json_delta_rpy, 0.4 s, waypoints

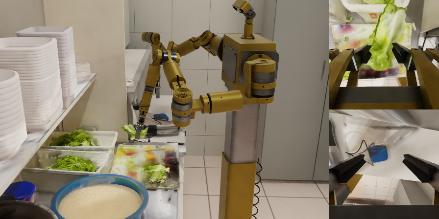R 364 -462 89, -1 1 -100, 0 -100 -1, 91. L 512 233 140, 24 -6 -97, -15 -99 3, 48. Camera 556 1836 842, -10 -93 -34, -99 10 0

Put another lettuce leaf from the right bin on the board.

{"right": {"position": {"x": 0.2, "y": 0.0, "z": 0.1}}, "left": {"position": {"x": -80.1, "y": 14.4, "z": -44.0}, "rotation": {"roll": 1.5, "pitch": 1.1, "yaw": 1.2}, "grip": 0.54}}
